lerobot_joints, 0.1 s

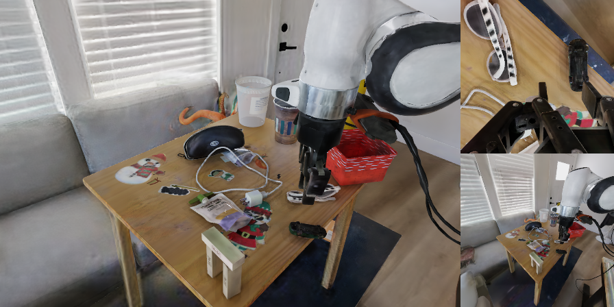R joints 14 -13 3 -130 0 117 -14, 462 131 85, 2 -1 -100, -52 85 -2, 43. Camera 328 586 445, 48 -70 -52, -82 -57 1
{"j1.pos": 13.5, "j2.pos": -13.4, "j3.pos": 2.7, "j4.pos": -129.8, "j5.pos": -0.4, "j6.pos": 117.3, "j7.pos": -13.9, "grip.pos": 48}

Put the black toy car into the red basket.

{"j1.pos": 14.4, "j2.pos": -15.2, "j3.pos": 3.3, "j4.pos": -130.7, "j5.pos": 0.8, "j6.pos": 115.6, "j7.pos": -13.5, "grip.pos": 48}
